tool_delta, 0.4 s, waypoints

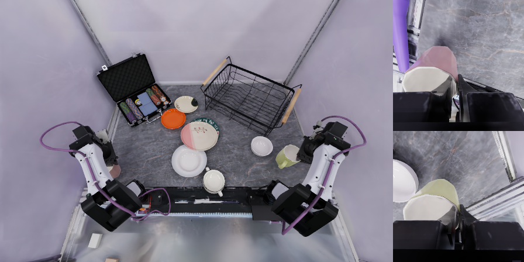R 446 717 258, 21 93 30, 84 -2 -54, 7. L -406 730 249, -13 97 22, 90 3 43, 7. Camera 851, -2 87 49, 100 3 0

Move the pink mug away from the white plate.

R501496541504506495493 L500506525495501503493
